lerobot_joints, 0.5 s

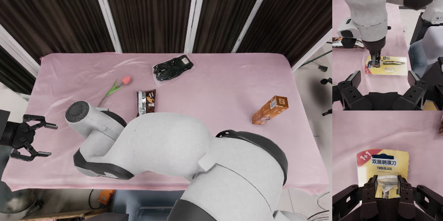R joints 26 35 27 -111 -22 139 20, 377 237 62, -3 -1 -100, 2 -100 1, 35. L joints 52 -3 -8 -139 -36 96 103, 336 380 230, 4 -76 -64, -100 -6 1, 85. Camera 197 -8 866, 40 1 -92, 6 -100 2
{"right_j1.pos": 26.2, "right_j2.pos": 34.9, "right_j3.pos": 27.0, "right_j4.pos": -110.5, "right_j5.pos": -22.0, "right_j6.pos": 139.0, "right_j7.pos": 19.7, "right_grip.pos": 41, "left_j1.pos": 52.4, "left_j2.pos": -3.4, "left_j3.pos": -8.1, "left_j4.pos": -138.7, "left_j5.pos": -35.8, "left_j6.pos": 95.9, "left_j7.pos": 102.8, "left_grip.pos": 100}

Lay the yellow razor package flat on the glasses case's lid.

{"right_j1.pos": 27.3, "right_j2.pos": 35.8, "right_j3.pos": 26.2, "right_j4.pos": -109.6, "right_j5.pos": -23.7, "right_j6.pos": 140.1, "right_j7.pos": 20.1, "right_grip.pos": 6, "left_j1.pos": 52.4, "left_j2.pos": -3.4, "left_j3.pos": -8.1, "left_j4.pos": -138.7, "left_j5.pos": -35.8, "left_j6.pos": 95.9, "left_j7.pos": 102.8, "left_grip.pos": 100}
